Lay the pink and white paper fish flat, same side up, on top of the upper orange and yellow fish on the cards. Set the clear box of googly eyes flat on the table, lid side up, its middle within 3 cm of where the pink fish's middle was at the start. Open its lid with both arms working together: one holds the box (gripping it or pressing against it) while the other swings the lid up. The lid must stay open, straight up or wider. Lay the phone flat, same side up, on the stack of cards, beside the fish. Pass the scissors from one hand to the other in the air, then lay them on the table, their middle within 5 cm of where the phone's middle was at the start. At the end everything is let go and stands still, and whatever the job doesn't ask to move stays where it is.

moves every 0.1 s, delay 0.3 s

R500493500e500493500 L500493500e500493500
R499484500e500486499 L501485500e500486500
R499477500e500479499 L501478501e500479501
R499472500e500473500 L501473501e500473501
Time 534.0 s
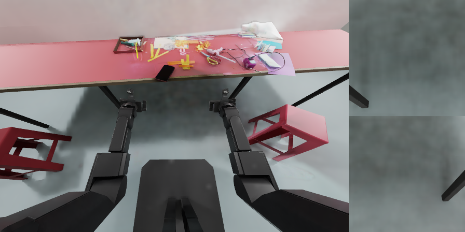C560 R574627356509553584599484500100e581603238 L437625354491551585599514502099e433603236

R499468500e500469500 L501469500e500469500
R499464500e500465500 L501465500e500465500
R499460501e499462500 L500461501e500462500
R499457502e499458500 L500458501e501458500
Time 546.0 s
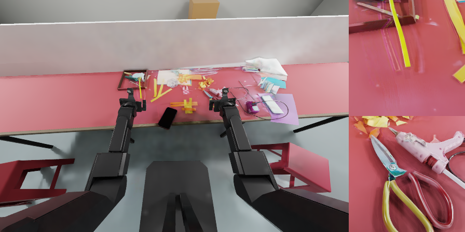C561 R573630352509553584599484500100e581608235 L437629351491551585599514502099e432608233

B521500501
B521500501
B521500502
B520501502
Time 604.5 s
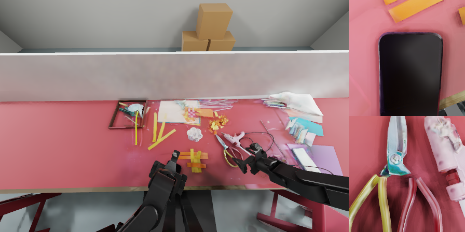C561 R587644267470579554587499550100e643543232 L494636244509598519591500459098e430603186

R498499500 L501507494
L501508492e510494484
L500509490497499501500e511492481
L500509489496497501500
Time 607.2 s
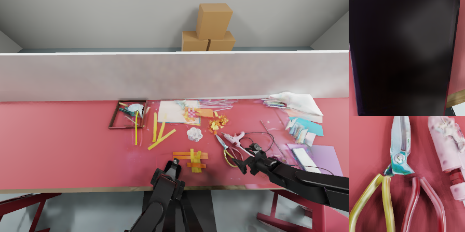C561 R587644267470579553586499550100e643543232 L492652235503600505591499459098e437599176

L501504503
L500505503
L500503503
L500501503e504500500
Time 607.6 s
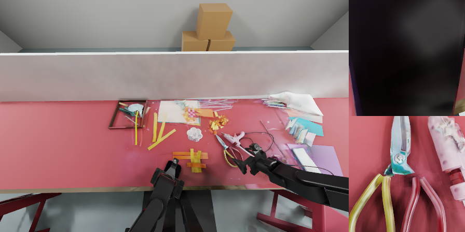C561 R587644267470579553586499550100e643543232 L491655236502600503591500458098e438599175

L501499503
L501498504
L501499501
hold
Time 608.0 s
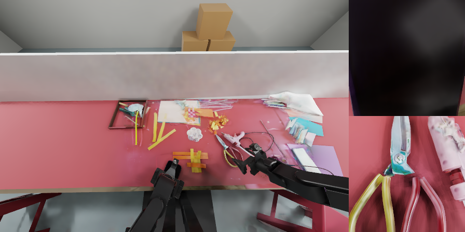C561 R587644267470579553586499550100e643543232 L491657236502600503591500458098e439599175

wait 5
L499502501
L499506501
L500510499
L499511499
L498509501
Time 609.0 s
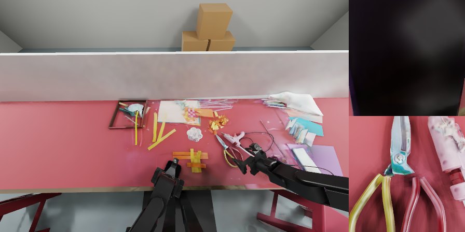C561 R587644267470579553586499550100e643543232 L491657236502600504591500458098e439599175

L498506503e505500499
L499503504e505500499
L498501504
L498498503
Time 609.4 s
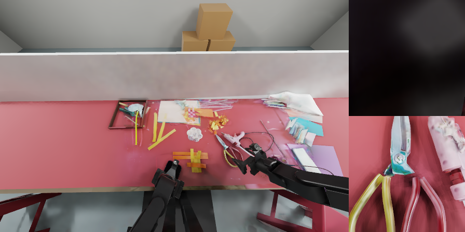C561 R587644267470579553586499550100e643543232 L491661235502600503590499457098e439599175

L499497503
L499496503501499501466
L499497503501499500466
L501497503500499500476
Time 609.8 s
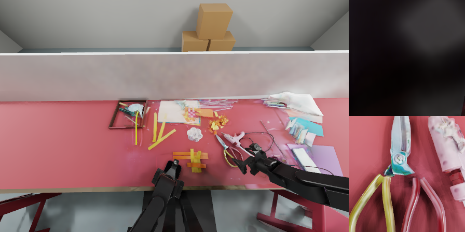C561 R587644267470579553586499550100e643543232 L491661235502600502591499458098e440599175

L500498503500499500476
L501497502500499499476
L500498503
L500499501
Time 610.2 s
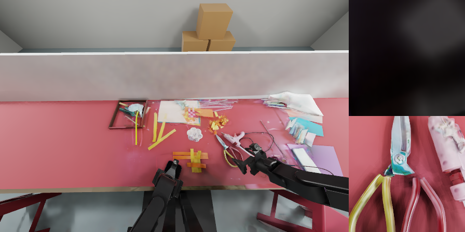C561 R587644267470579553586499550100e643543232 L491661235501600502591500458089e440599175

L500501501
L500503501
L500500500
L500500500
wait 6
L499494500
L499488501
L495478506
L492468514
L487472526503499500490e500503505
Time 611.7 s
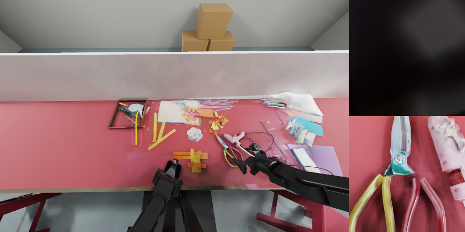C561 R587644267470579553586499550100e643543232 L491660235501600502591500458089e440599174

L481481533503498500490e500506512
L482487534503497500490
L486489537503498500490
L484493535502498500490
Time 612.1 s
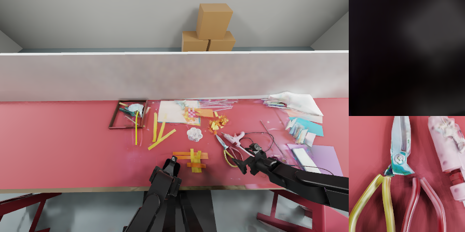C561 R587644267470579553586499550100e643543232 L487653238501600499591499458089e440600175

L479496540503498501490
L483498527e498506515
L482499525501499502490e498505515
L482500526
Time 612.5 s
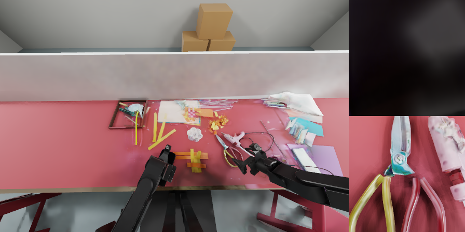C561 R587644267470579553586499550100e643543232 L482650251503600501592498462089e439603182

L482503536501498501490
L487497528501497501490e504501518
L497497512e505497508
R501498500 L494498514499500500490
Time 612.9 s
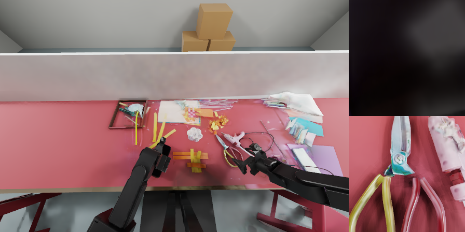C561 R587644267470579553586499550100e643544232 L475650261501600502593500462089e438605188

R504495499 L494493514
R505497499 L489497527
R504498499 L494493518
R503498499 L488494524500498502490
